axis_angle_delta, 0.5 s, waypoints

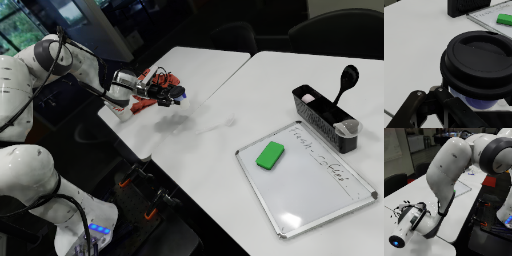R 591 208 148, 37 -82 -43, -91 -42 1, 65. Camera 215 -632 684, 29 73 -62, 66 -62 -42

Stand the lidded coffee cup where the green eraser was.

position: 5.8 1.3 -5.2; rotation: -0.10 -0.14 0.98 5.2; gripper: 6.5
